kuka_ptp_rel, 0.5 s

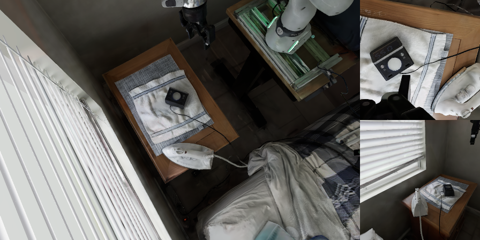R joints 1 -12 -16 -131 12 113 -28, 451 -62 418, -5 27 -96, -15 95 28, 74. Camera 766 300 1144, -14 -22 -97, -84 54 0

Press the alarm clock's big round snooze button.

PTP_REL {A1 2.90, A2 12.89, A3 1.90, A4 1.69, A5 -4.50, A6 10.38, A7 -33.43}
GRIP(41.6)
